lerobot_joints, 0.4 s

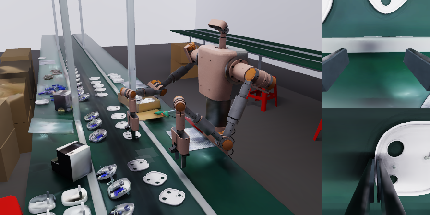R joints 153 -100 -120 -41 22 101 27, 550 -107 -5, 0 0 -100, 0 -100 0, 2. L joints -114 -86 104 -110 -12 133 -18, 448 410 77, -2 1 -100, -2 -100 -1, 78. Camera 991 1612 843, -32 -88 -34, -94 34 0
{"right_j1.pos": 153.0, "right_j2.pos": -99.8, "right_j3.pos": -119.8, "right_j4.pos": -40.9, "right_j5.pos": 22.5, "right_j6.pos": 101.1, "right_j7.pos": 27.2, "right_grip.pos": 3, "left_j1.pos": -114.2, "left_j2.pos": -85.7, "left_j3.pos": 103.7, "left_j4.pos": -109.5, "left_j5.pos": -12.3, "left_j6.pos": 132.9, "left_j7.pos": -18.3, "left_grip.pos": 100}

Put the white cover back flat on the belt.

{"right_j1.pos": 153.0, "right_j2.pos": -100.0, "right_j3.pos": -119.8, "right_j4.pos": -40.5, "right_j5.pos": 22.3, "right_j6.pos": 100.7, "right_j7.pos": 27.0, "right_grip.pos": 24, "left_j1.pos": -114.0, "left_j2.pos": -85.6, "left_j3.pos": 103.6, "left_j4.pos": -109.6, "left_j5.pos": -12.3, "left_j6.pos": 132.9, "left_j7.pos": -18.2, "left_grip.pos": 100}
